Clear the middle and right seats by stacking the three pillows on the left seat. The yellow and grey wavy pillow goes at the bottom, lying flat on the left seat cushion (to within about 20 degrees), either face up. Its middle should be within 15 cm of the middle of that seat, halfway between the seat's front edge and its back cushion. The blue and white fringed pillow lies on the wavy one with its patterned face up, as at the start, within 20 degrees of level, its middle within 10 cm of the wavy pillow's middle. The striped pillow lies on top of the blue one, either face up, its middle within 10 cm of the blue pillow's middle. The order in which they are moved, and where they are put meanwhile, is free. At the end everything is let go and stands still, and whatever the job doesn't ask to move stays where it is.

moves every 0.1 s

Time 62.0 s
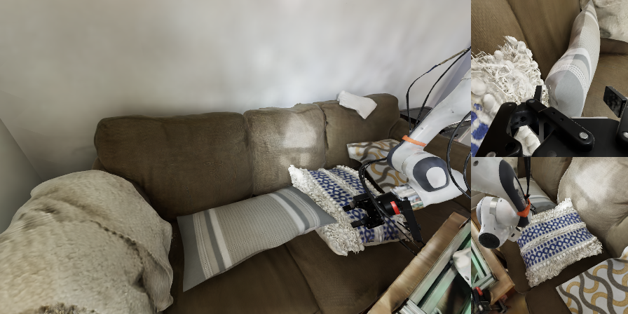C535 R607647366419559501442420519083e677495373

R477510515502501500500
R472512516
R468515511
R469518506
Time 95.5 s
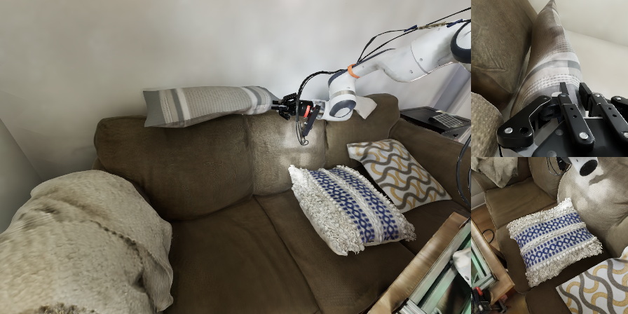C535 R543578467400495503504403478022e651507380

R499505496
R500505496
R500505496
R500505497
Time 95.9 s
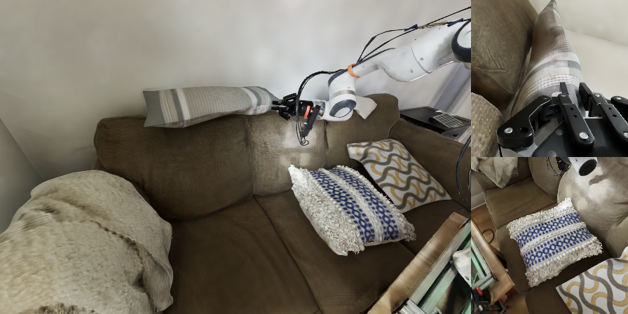C535 R543579466400496503503402478022e651507380

R500504497
R500503498
R500503498
R500502499
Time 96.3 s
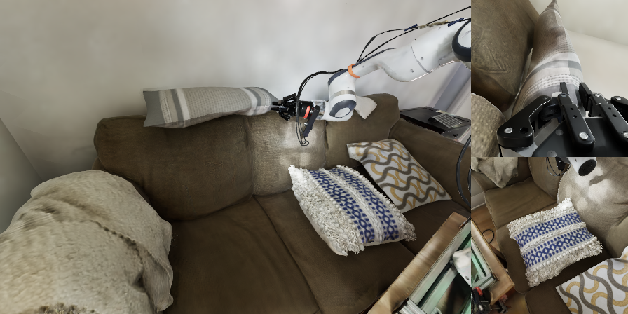C535 R543579466400497503503402479022e651506380

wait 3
R500504500501499501490
R501507501
R501509501500499503490
R501511502500498503490
R501510502500498503490
R501508502501498503490
R501507503501498503490
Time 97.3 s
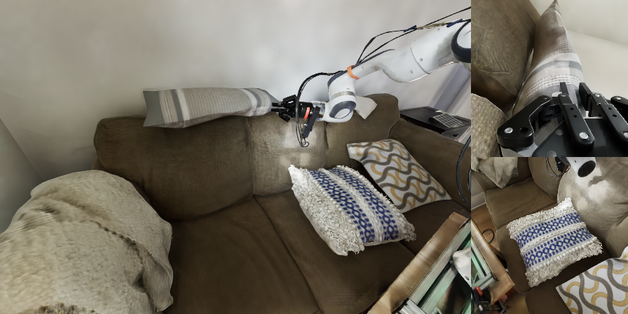C535 R543580465400497503503402479022e651507380

R501506503501498503490
R501506503501498503490
R501506503501498503490
R500506502501499503490
R500504502500499503490
R500502502
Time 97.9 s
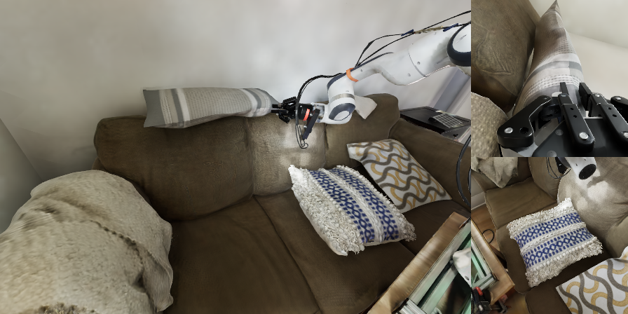C535 R544582465400495502504403477022e651509381

R499500503
R499499503
R499499503
R499499503
R499499503498500501540
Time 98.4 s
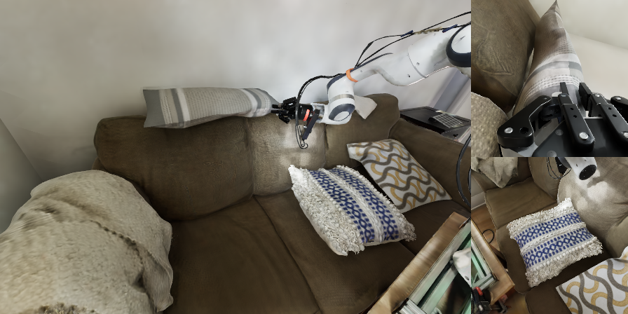C535 R544582465400495501504403477022e651509381

R499498503498500501540
R499498503498500501540
R501498504498501501535
R504496505498501501525
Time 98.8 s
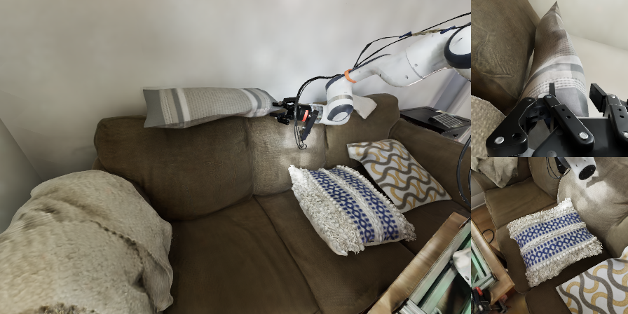C535 R542583465400495501505403477056e650510382

R505496505498501501515
R504496504498501501505
R504497502
R503498501
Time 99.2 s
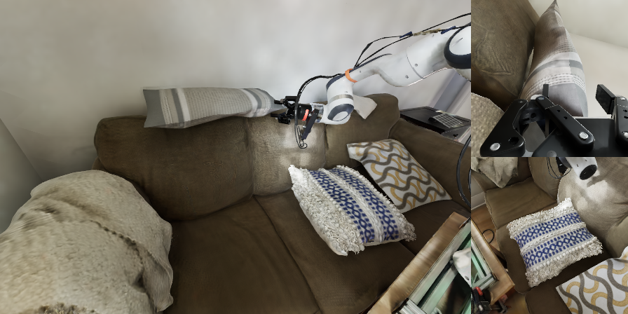C535 R543582466400495502505403478066e650511382

R502498499
R500498499
R500498498
R499498498
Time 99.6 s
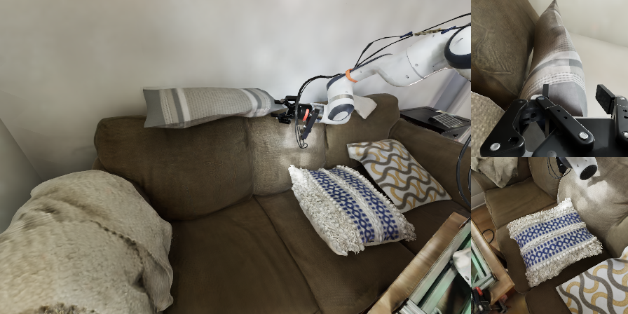C535 R543582466400494502505402479066e651511382

R500499498
hold
hold
hold
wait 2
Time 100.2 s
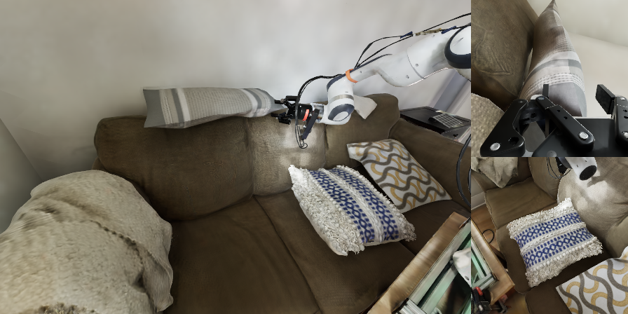C535 R543582466400494502506402479066e651510382

hold
hold
hold
R515500500501500500523
R530501499501500500523
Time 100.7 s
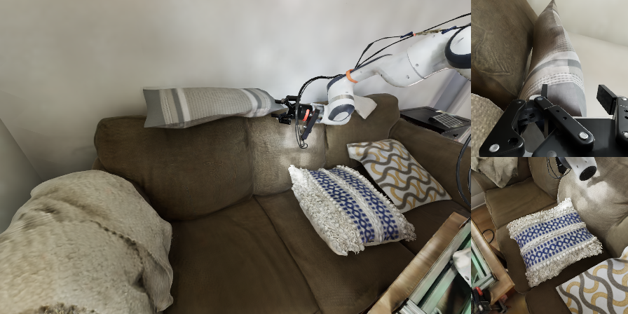C535 R545582466400493502506402480074e652510382

R544502499501500500520
R539502497501500499510
R541503493502499496500
R540503490502498494500
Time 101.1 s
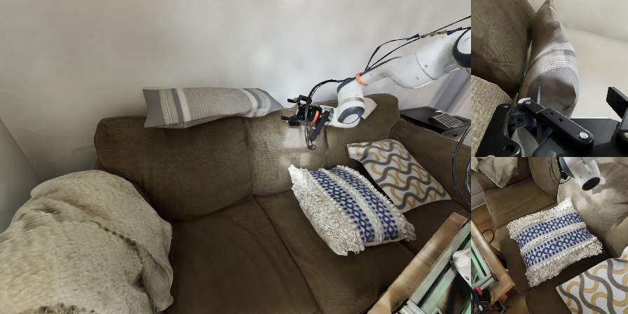C535 R557583468400491505508402481089e658509382

R543502487502497492500
R534500488502497493500
R536500484502497488500
R538500480501496483500
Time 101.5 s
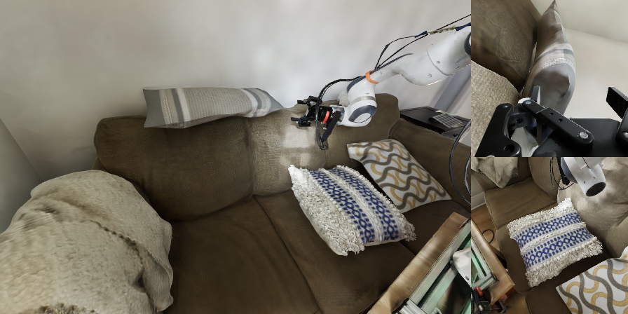C535 R568584466400497504503402480089e662504380

R536500479500496481500
R538498477499497477500
R540499475498497473500
R542500473498498469500
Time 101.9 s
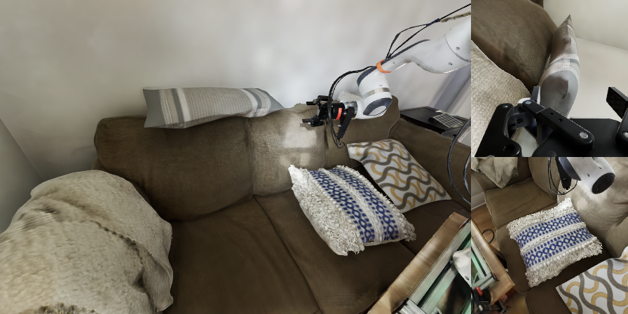C535 R579584461401514500486403480089e663494374

R543499473498498468500
R544499473499499467500
R543499473499499467500
R544500475500499467500
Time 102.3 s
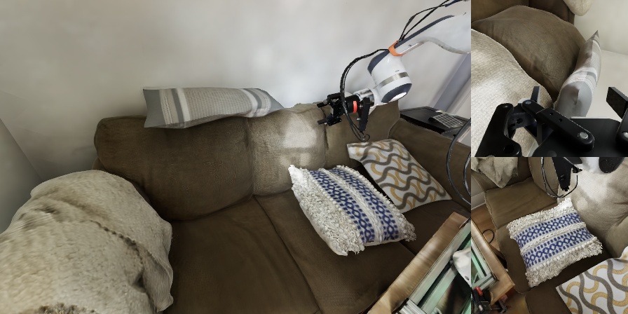C535 R592584454409541497460410481089e662481364

R545500477500499467500
R547501480501499468500
R549502484502499468500
R535501490503500477500
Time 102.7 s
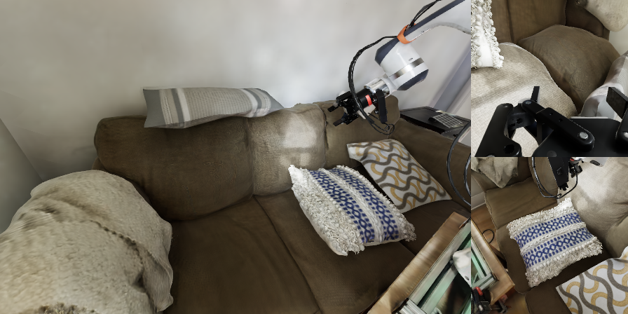C535 R604585448423563494439423480089e659474355

R535501493503500478500
R540503495504499476500
R533503498504499479500
R535501499505499478500
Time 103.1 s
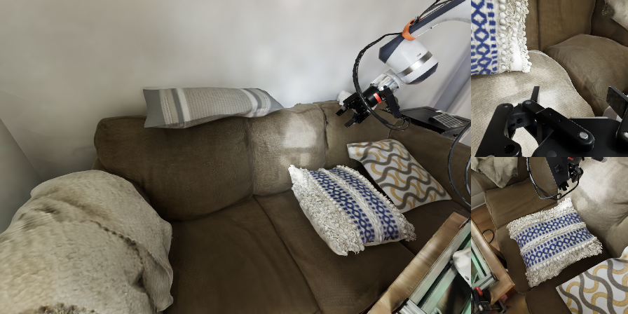C535 R616587445438578493425438477089e658470350

R539501498505499476500
R532499499505499480500
R535498499505499479500
R539499500506499477500
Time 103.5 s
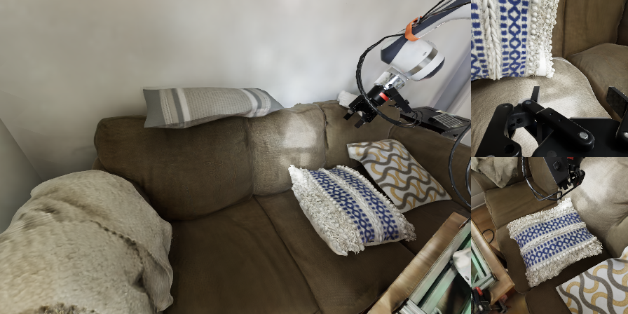C535 R625589443451587493416451475089e658468346

R532498501505499481500
R533500503506499481500
R538502505507499479500
R533502506507499481500
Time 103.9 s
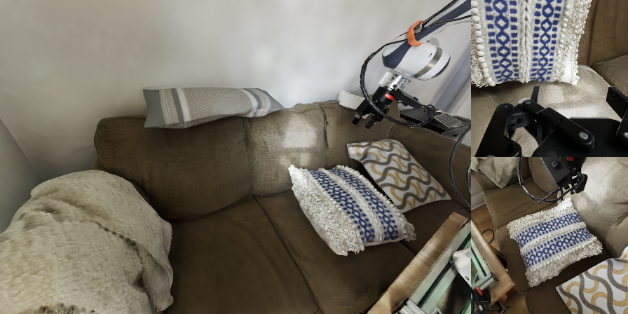C535 R639591442471596495409471472089e657466344

R534504507507499481500
R537506510508499480500
R534506511508500481500
R535508513508500481500
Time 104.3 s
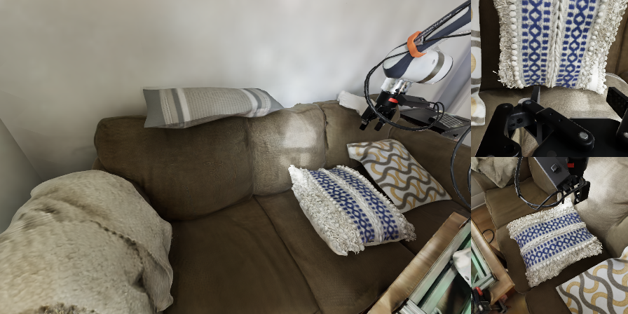C535 R650595442489599498405489470089e657466343

R536511515509500481500
R535512517509499482500
R536516519509499481500
R537518521509499481500
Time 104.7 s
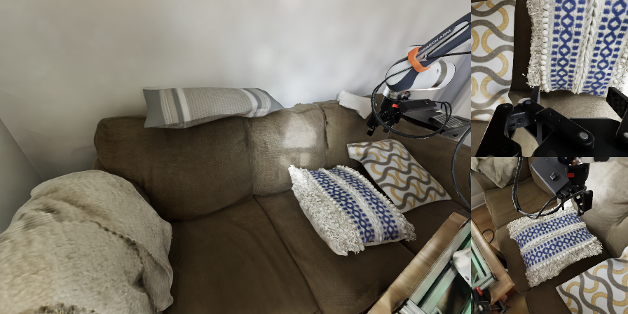C535 R661599442505600502405505470089e657467344

R534518522508499482500
R533520523509499482500
R533521524509499482500
R531522524509499482500
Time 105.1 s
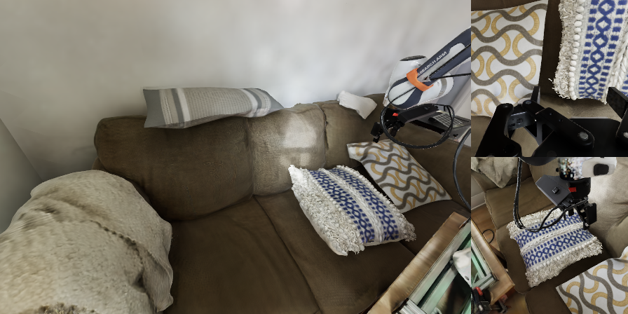C535 R676607444525596506408526472089e655470350

R530525525509499483500
R528527526510500483500
R528529529510500483500
R517520528509499487500
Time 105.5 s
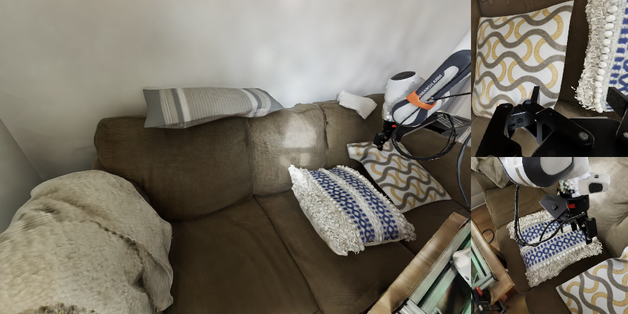C535 R686616445541591510413542476089e651476357

R516521531509499487500
R517524533510499486500
R520527533510499485500
R515524532509498487500
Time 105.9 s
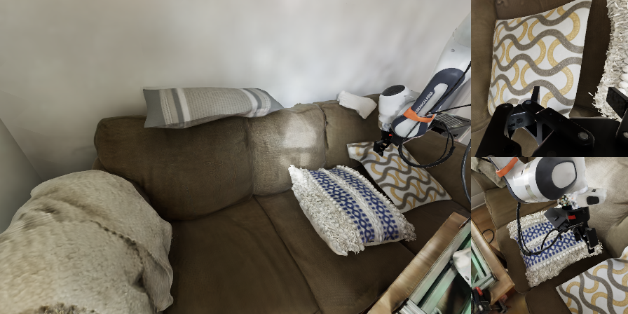C535 R694623447552585513418553481089e644483364

R512523531508498488500
R509519531508497489500
R508516531507497490500
R505513530507496492500
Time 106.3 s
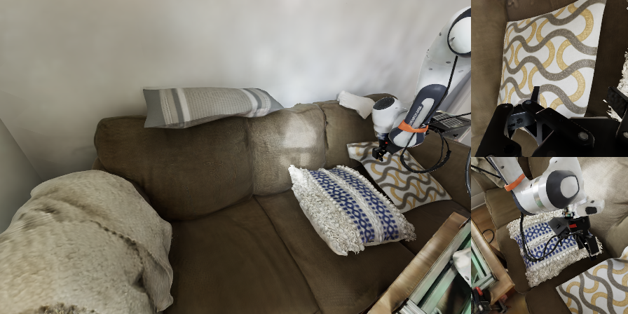C535 R699630448559579514422561484089e638492369

R503510528506496493500
R501507527506495494500
R499506526506495495500
R497505525505495495500
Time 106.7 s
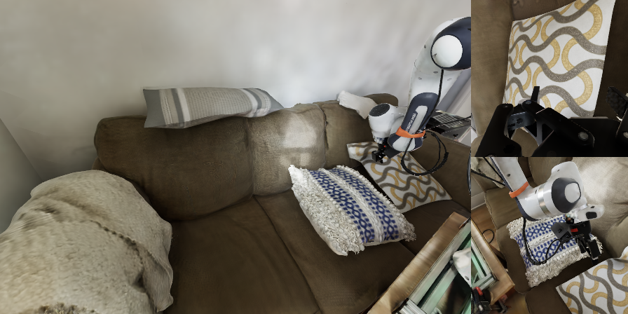C535 R702633450564576516426565487089e634498372

R497505524505495495500
R496505523505495495500
R495503523504495496500
R492501522504495498500
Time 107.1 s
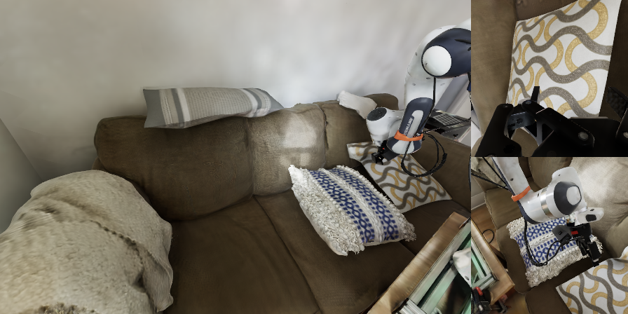C535 R704635451567573516428568488089e632502373

R491499522504495499500
R490497521504495499500
R490497520503495499500
R490497519503494499500
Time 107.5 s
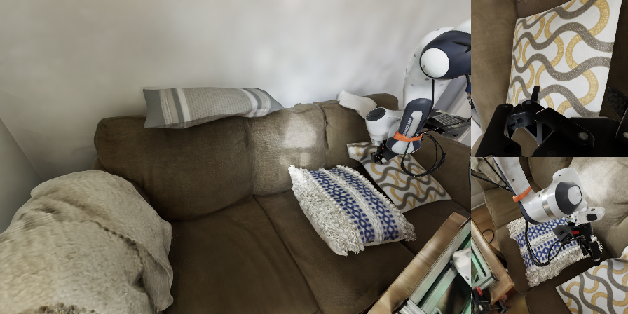C535 R703635453567572518428569488089e632503374

R491498516502495499500
R495500510502497499500
R498501505
hold
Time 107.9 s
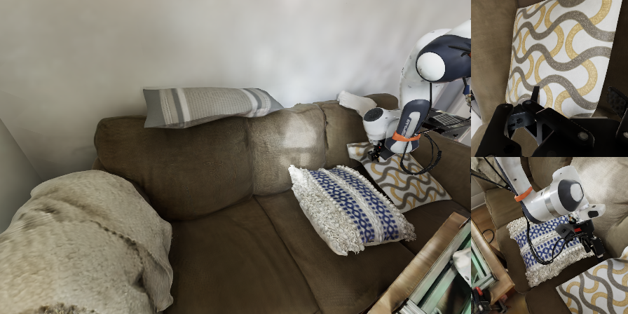C535 R702635456567571522430570487089e630504374

hold
hold
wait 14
R503514500
R507528502
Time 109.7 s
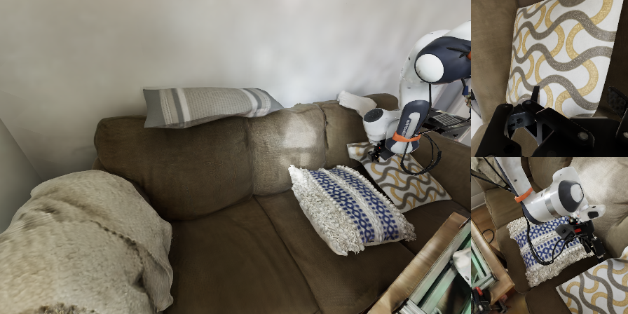C535 R702636456567571522430570487089e630506374

R512542504499500501500
R513541505
R515546509
R515549511500500500500
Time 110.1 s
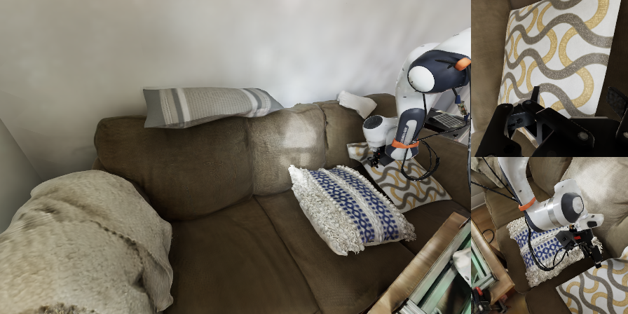C535 R705645456566572521429569487089e632512378

R515553512
R512545511
R511548511
R511550512
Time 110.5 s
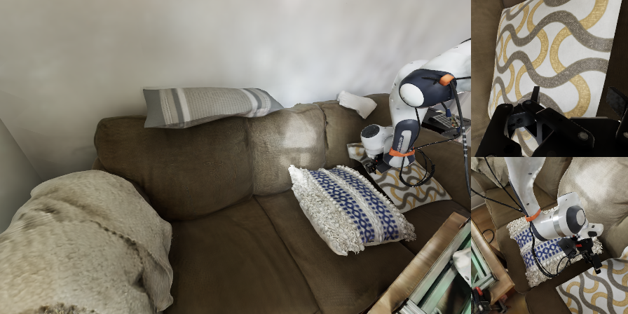C535 R708657457566572520429569487089e634522382

R509548511
R515545513503501496500
R521542514505502492500
R523531514508502488500
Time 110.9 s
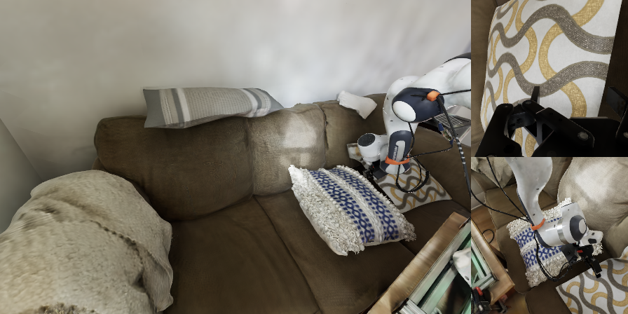C535 R711666459567571521430570489089e636532384

R523520513509502485500
R516503510511503482500
R509488508512503481500
R505478507513503480500
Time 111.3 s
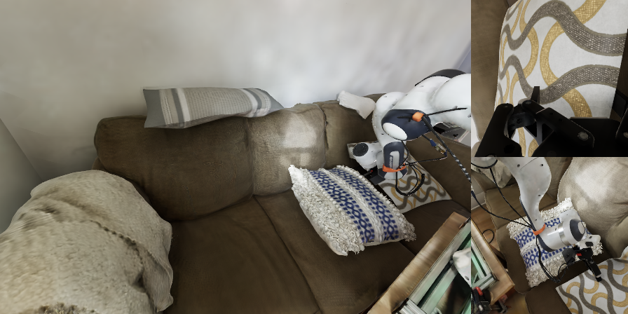C535 R716669460577559525439579499089e630544381

R504471506513504480500
R505467504513504479500e469518482
R505465502513503479500
R505463501513503479500
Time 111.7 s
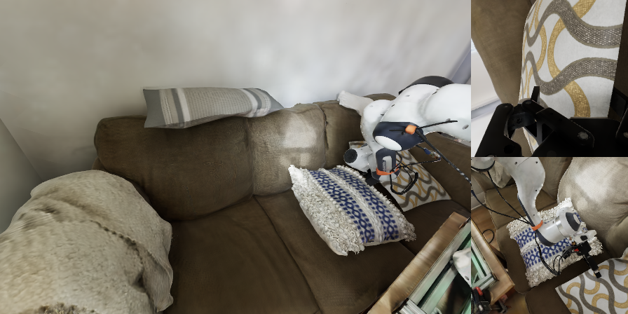C535 R715663461585545527451587509089e622548377

R505461501512502479500
R505468502509501484500e484510488
R506476503506500488500e491506493
R507483503504500492500
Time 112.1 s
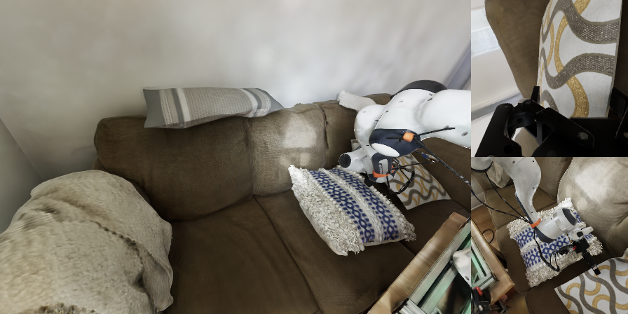C535 R714656460591531529463591518089e616550374

R507486503502500494500
R507487502502500494500
R507488502502500495500
R506489502501500495500
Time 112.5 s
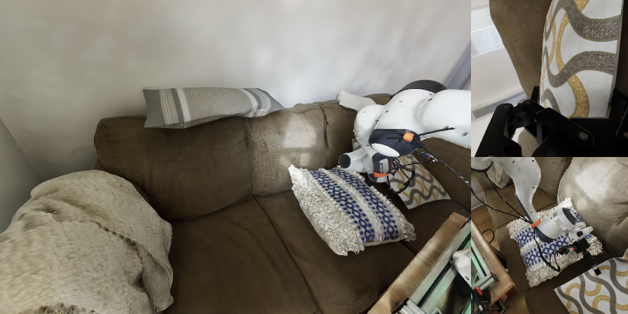C535 R715655460591528529465592519089e616550374

R505493502501500497500
R503496501
R503498501
R502498502
R502499501
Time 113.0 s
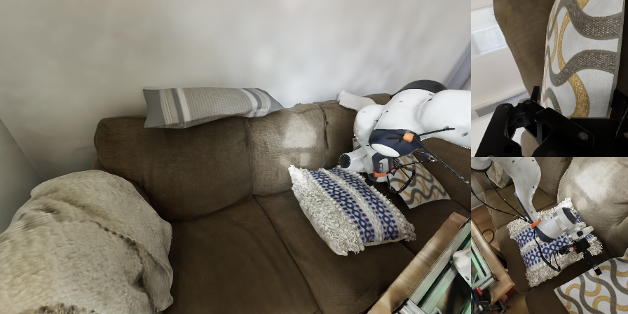C535 R715653460592526529467592520089e616550373

R502499501500499499460
R502499501500499499460
R503499502500499499460
R507497502501500499460
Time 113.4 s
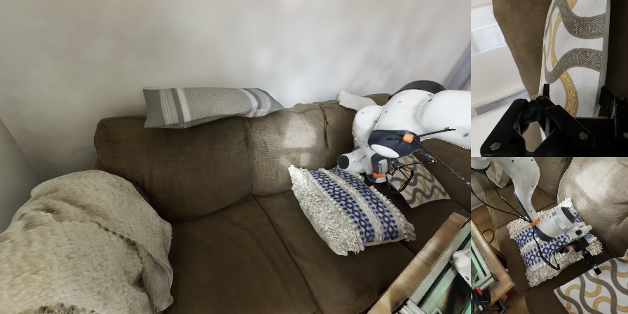C535 R713654460592526530467593519065e615551373

R511496503501501499460
R513496503501501499460
R515495503501501499460
R516494503501501499465
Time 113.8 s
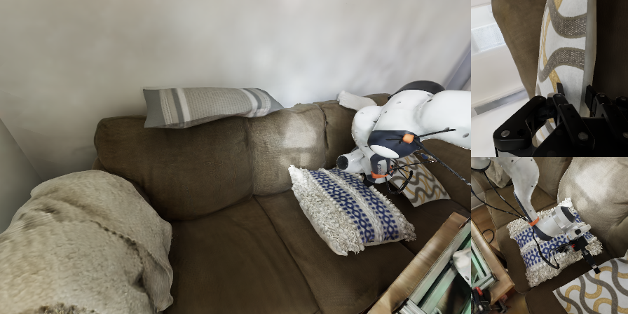C535 R712655460591527531467592519031e614551372

R516494503501501499468
R516494504500501499470
R516495504500501499473
R516496505500501500475
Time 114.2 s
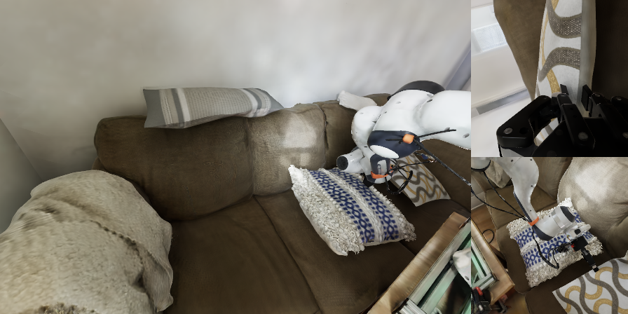C535 R712654460592525531468593519022e614551372

R516497505500501500477
R516497505500501500480
R516497505500501500480
R516497505500501500480
R516497505
R516497505
R516497505
R516497505
R516497505
R516497505
R516497505
R516497505
R516497505
R516497505
R516497505
R516497505
R508492498500501498490
R500487491501502496490
R492481484501502495490
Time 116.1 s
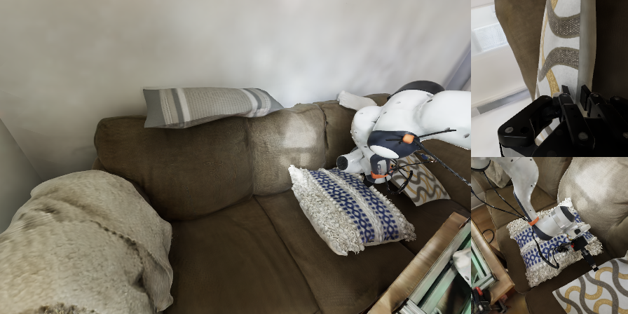C535 R712653459592524530469593520020e613550372

R483477478501502494490e482480489
R476474472501503494490e478474486
R472472468501503494490
R476465463498503498490
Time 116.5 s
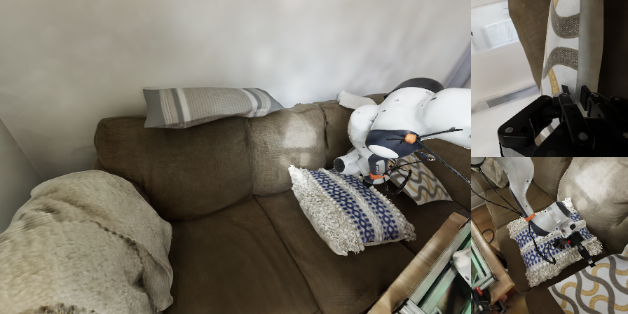C535 R707648456593518531475595520020e608547368

R481457460495503501490
R490464465495504502490
R495473473496504503490
R498484482497503502490
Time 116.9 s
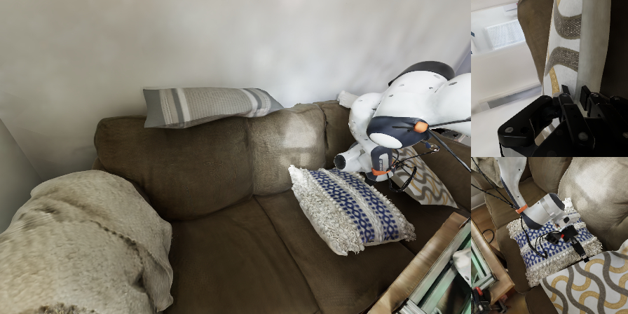C535 R703640449594519530475595519020e603539365

R499491488497502502490
R498495491497501501490
R497496493497500501490
R497496495
